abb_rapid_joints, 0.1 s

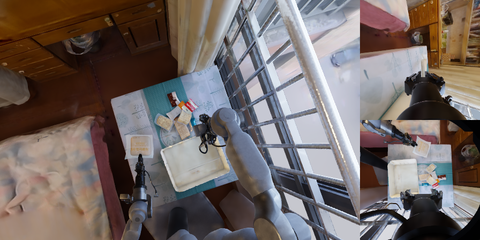R joints -70 -54 10 93 67 0 -66, 382 -456 295, 4 13 -99, 94 -34 0, 88. L joints 45 -76 22 -113 -105 -23 -48, 485 -137 105, 74 -50 -45, 38 -24 89, 13. Camera 413 -333 1361, 7 -6 -100, -62 -79 1
T_ROB_R: MoveAbsJ [-70.5,-54.0,9.7,92.8,67.0,0.0,-66.1], vmax, fine, tool0;
T_ROB_R: g_MoveTo 87.8;
T_ROB_L: MoveAbsJ [44.5,-75.6,22.1,-113.2,-105.0,-23.3,-48.4], vmax, fine, tool0;
T_ROB_L: g_MoveTo 13.3;

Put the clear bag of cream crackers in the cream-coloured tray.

T_ROB_L: MoveAbsJ [39.8,-73.3,21.6,-116.6,-111.4,-17.4,-51.8], vmax, fine, tool0;
T_ROB_L: g_MoveTo 8.9;
